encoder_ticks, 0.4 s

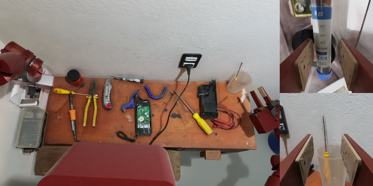R joints 129 -80 -50 -62 103 72 -104, 486 -460 148, 87 47 13, 48 -88 -5, 29. L joints 145 -98 -73 -64 20 -31 -24, 495 448 79, 11 47 -88, -3 88 47, 26. Camera 184 -22 912, 34 2 -94, 5 -100 0
3513,1138,1483,1342,3225,2870,863,29,3694,933,1223,1324,2281,1692,1778,26

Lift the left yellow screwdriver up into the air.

3513,1138,1483,1342,3225,2870,863,30,3694,936,1207,1326,2321,1685,1745,31
